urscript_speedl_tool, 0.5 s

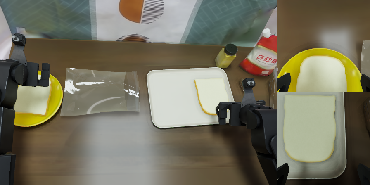R 364 692 277, -5 86 51, 100 0 8, 99. L -283 660 365, 2 87 50, 100 0 -4, 99. Camera 760, 7 90 43, 100 -8 0

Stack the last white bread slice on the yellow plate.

speedl(in_tool([0.001, -0.030, 0.006, 0.01, -0.02, 0.01]), a=5) # right
rq_move(2) # right
speedl(in_tool([0.021, 0.014, -0.040, -0.01, 0.22, -0.01]), a=5) # left
rq_move(1) # left
